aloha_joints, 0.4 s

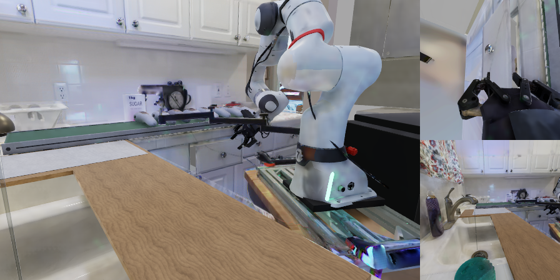R joints -91 42 -4 -108 77 135 -14, 54 -650 -75, 63 -28 -73, 36 -72 59, 68. Camera 400 591 237, -16 -96 -22, -99 17 0
[-1.591, 0.739, -0.078, -1.880, 1.341, 2.355, -0.245, 0.77]

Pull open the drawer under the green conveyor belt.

[-1.607, 0.738, -0.082, -1.919, 1.372, 2.366, -0.301, 0.78]
